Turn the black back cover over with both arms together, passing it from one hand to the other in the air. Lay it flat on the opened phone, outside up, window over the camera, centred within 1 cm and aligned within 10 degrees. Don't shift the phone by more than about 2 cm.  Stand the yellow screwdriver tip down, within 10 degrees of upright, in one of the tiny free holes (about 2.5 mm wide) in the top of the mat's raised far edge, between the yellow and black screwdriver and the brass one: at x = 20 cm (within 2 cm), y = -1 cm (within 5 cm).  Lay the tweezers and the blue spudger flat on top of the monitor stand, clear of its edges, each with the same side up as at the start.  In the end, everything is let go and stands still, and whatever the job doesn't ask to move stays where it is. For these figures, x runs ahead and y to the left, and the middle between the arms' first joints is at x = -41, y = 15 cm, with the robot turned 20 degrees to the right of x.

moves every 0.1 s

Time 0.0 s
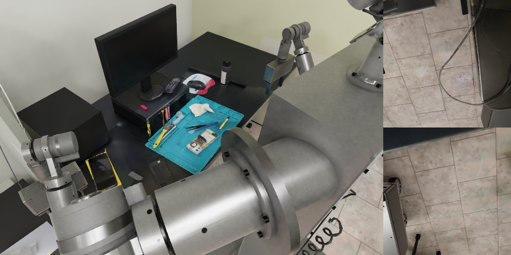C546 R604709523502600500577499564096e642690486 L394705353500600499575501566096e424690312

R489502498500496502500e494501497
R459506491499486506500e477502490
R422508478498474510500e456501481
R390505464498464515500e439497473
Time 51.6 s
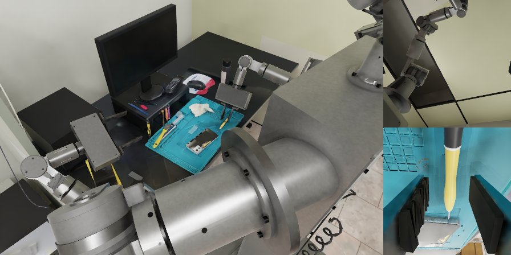C546 R540734490473587458585501448030e634683498 L447656406577508563445458573096e452690333

R500502499
R500503499
R500503499
hold
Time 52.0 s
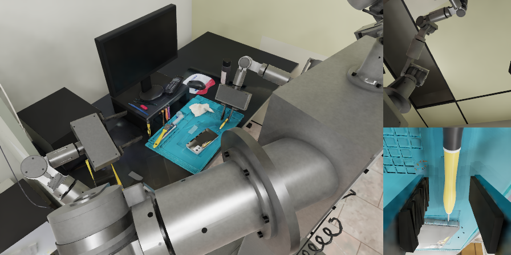C546 R540735489473587458585501448030e634683498 L447656406577508563445458573096e452690333

R501501500
R501502499
R500502499
hold
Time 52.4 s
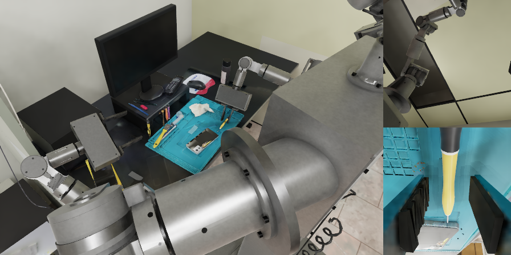C546 R540736489473587458585501448030e634683497 L447656406577508563445458573096e452690333

R500502500
R500503500
R500503499
hold
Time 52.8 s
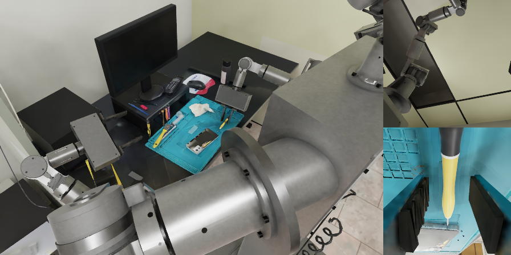C546 R540736489473587458585501448030e635683497 L447656406577508563445458573096e452690333

R500501500
R500502500
hold
R500502500
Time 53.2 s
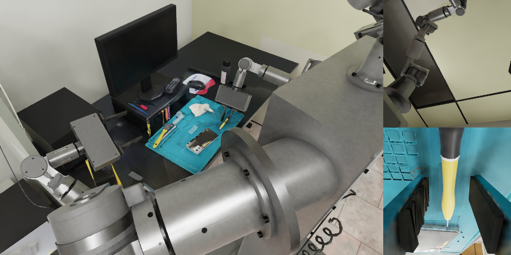C546 R540737489473587458585501448030e635683497 L447656406577508563445458573096e452690333

hold
hold
R500502500
R500502500
R500500500
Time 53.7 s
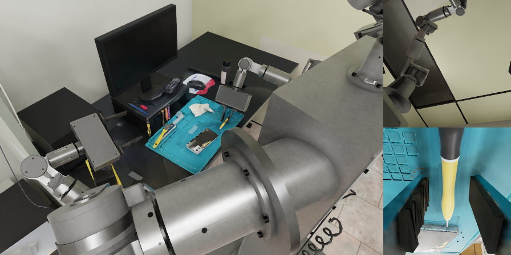C546 R540737489473587458586501448030e635683497 L447656406577508563445458573096e452690333

R500500500
hold
hold
hold
R500501500
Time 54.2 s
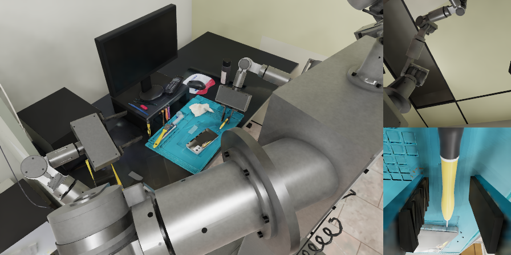C546 R540737489473587458586501448030e635683497 L447656406577508563445458573096e452690333

R500501500500500500470
R500500500500500500470
R500500500500500500492
R500500500500500500492
R500500500500500500492
R496481498500503507492
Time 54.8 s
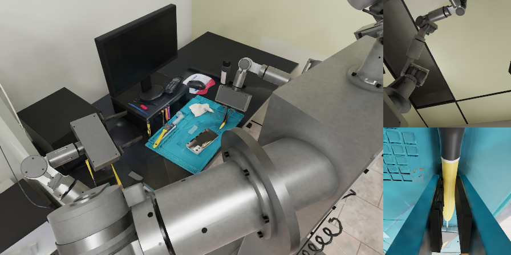C546 R539735489471586458585503448008e636684497 L447656406577508563445458573096e452690333

R492462497500506514492
R486461490500507517492
R478465482500507518492
R474468475500507517492
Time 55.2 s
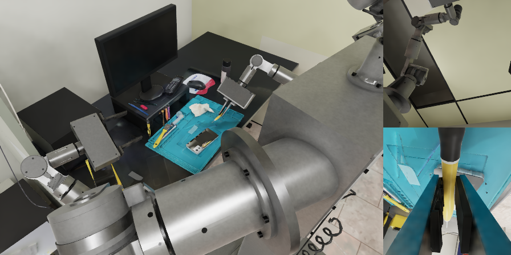C546 R531719484446575463575524439008e645688493 L447656406577508563445458573096e452690333

R471470472499507517492
R470470472499507517492
R470470472500507517492
R470470471500506518492
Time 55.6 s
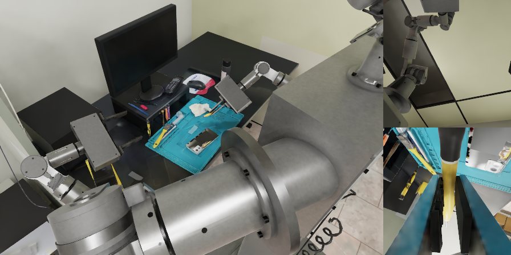C546 R517705472424557470559543431008e647693482 L447656406577508563445458573096e452690333

R470470470499506517492
R471471472499507516492
R472472473499507516492
R485485483500503509492
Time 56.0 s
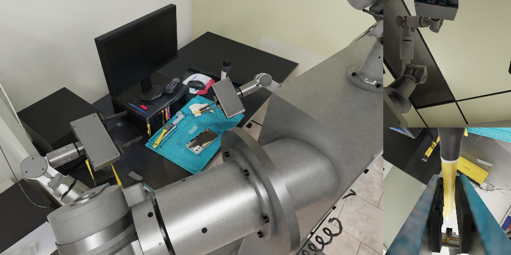C546 R506694462410538478541554426008e646698470 L447656406577508563445458573096e452690333

R497498494
hold
hold
hold
R492499503504501502492e496500499
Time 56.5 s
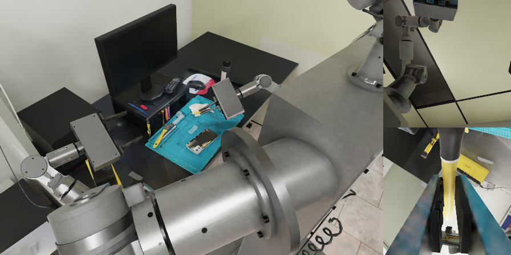C546 R505693462410537478540555427008e645698468 L447656406577508563445458573096e452690333

R472496510515502507492e484499498
R451490516528503511492e469497496
R441482515536503514492e460495495
R441474509539502514492e460493495
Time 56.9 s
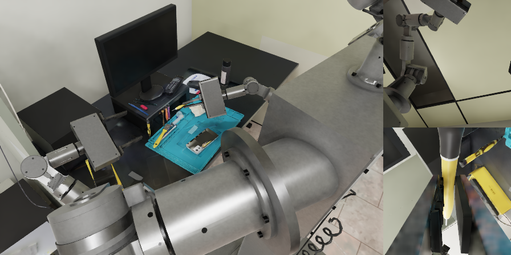C546 R484688468403526497525588459008e634697467 L447656406577508563445458573096e452690333

R452473503534502512492e465493496
R470480498522501508492e478495497
R489493497508500503492e491498499
R498498499
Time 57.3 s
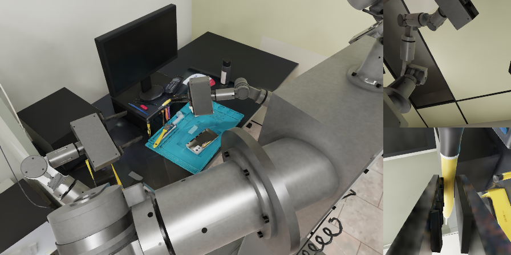C546 R473682468401516504515597483008e625695466 L447656406577508563445458573096e452690333

hold
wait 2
R497504498504499498492e497499500
R490514492512498494492e488497499
R481526484523495490492e478493497
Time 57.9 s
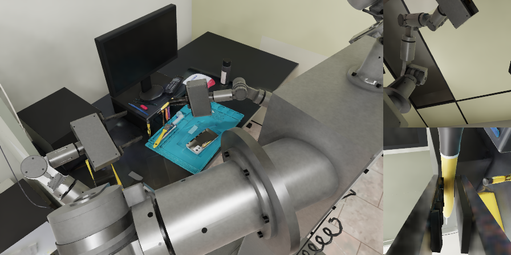C546 R470687466403522504522597497008e621694466 L447656406577508563445458573096e452690333

R475534481533492486492e469490495
R473537482540491483492e463486494
R474535487545490482492e460482494
R476529496548490481492e460480494
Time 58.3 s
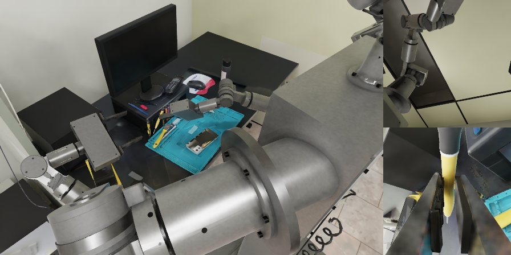C546 R460703462411543513542570558008e606688463 L447656406577508563445458573096e452690333

R480520505548490481492e461478493
R483509511544491483492e466479493
R487501515537494486492e471481494
R491495514529496489492e478484495
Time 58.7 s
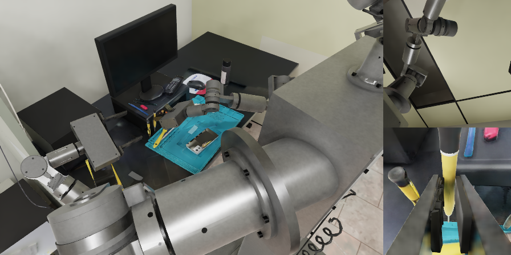C546 R454707467420550533544511589008e593680461 L447656406577508563445458573096e452690333

R494494508517497493492e487490497
R497497502506499498492e495496499
hold
hold
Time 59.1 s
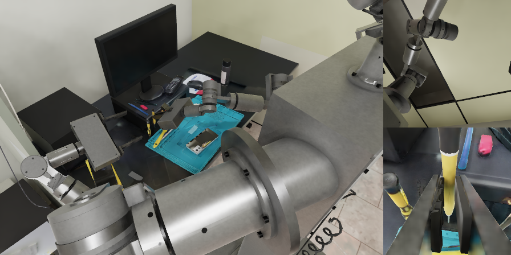C546 R453706469422550537543500590008e590678460 L447656406577508563445458573096e452690333

hold
hold
R501509499e502502499
R502525498e504505495
R503528497e505506494
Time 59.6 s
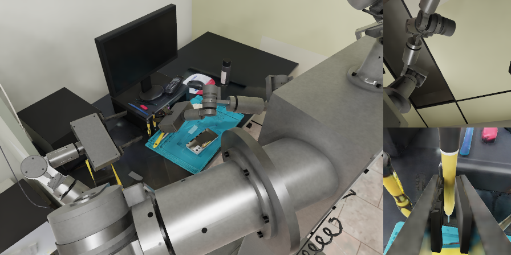C546 R453712468421549537543500590008e591679459 L447656406577508563445458573096e452690333

R502515497e502503496
R500504499
hold
hold
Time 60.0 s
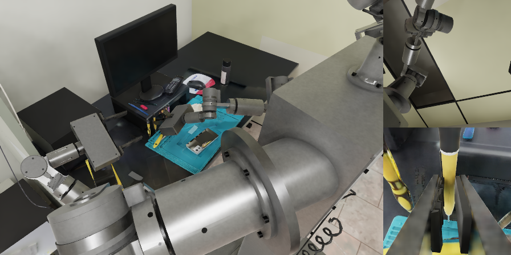C546 R454715468422550537543500590008e592679459 L447656406577508563445458573096e452690333

hold
R501500500
R502501500
R501502500
hold
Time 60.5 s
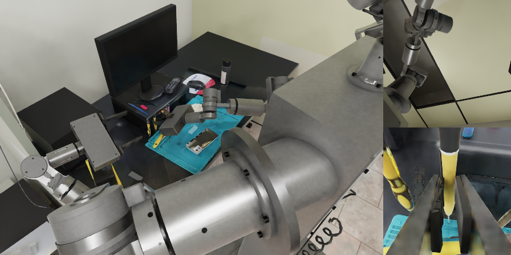C546 R454715468422550537543500590008e592679459 L447656406577508563445458573096e452690333

R500501500
hold
R500501500
R500502500
R500502500
R499502500
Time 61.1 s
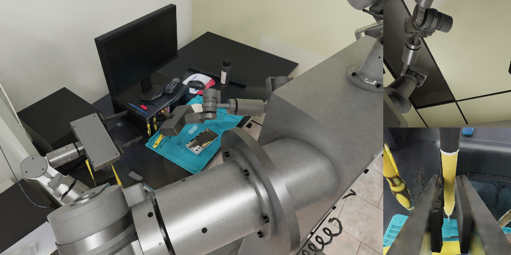C546 R454716468422550537543500590008e592679458 L447656406577508563445458573096e452690333

hold
R500501501
R500502501
R500502500
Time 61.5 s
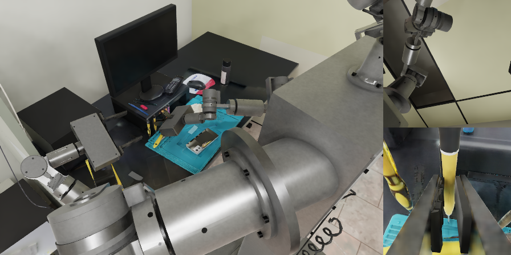C546 R454716468422550537543500590008e592679458 L447656406577508563445458573096e452690333

R500502500
R500503500
hold
hold
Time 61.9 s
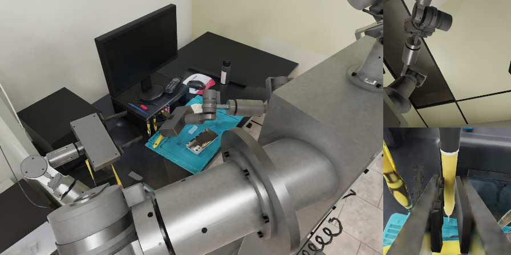C546 R454717468422550537543500590008e592679458 L447656406577508563445458573096e452690333

R500502500
R500502500
R500502500
R500503500
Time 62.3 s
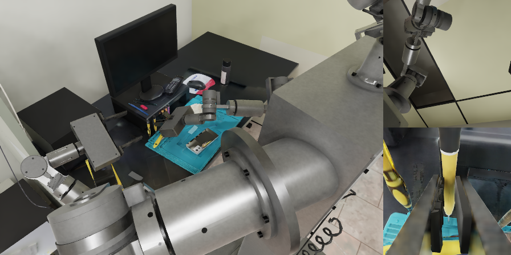C546 R454718468422550537543500590008e592679458 L447656406577508563445458573096e452690333

R500502500
R500502500
R500502500
hold
